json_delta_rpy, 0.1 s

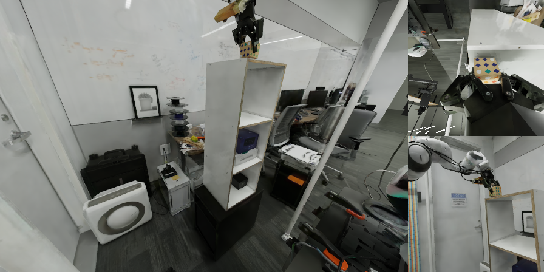R 642 -3 333, 0 -43 -90, 100 0 0, 58. Camera 170 515 216, 78 -48 -40, -52 -85 3

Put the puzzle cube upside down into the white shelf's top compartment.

{"arm": {"position": {"x": -13.2, "y": -0.4, "z": 5.2}, "rotation": {"roll": 2.9, "pitch": -0.9, "yaw": 0.6}, "grip": 0.20}}
